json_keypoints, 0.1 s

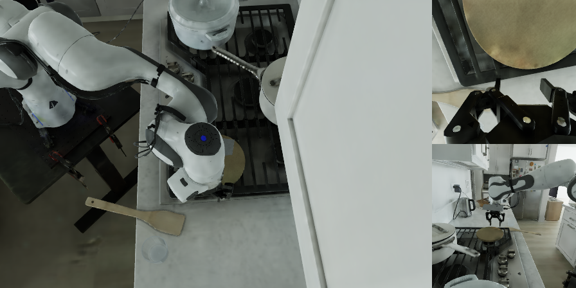R 728 85 62, -2 0 -100, 84 54 -2, 68. Camera 961 -126 983, -31 34 -89, 75 66 -1
{"arm": {"points": [730.1, 84.6, 181.8, 690.6, 61.1, 62.6, 764.7, 108.4, 61.1]}}

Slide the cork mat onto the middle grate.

{"arm": {"points": [723.0, 103.0, 175.0, 686.0, 79.8, 54.8, 760.0, 127.4, 55.1]}}
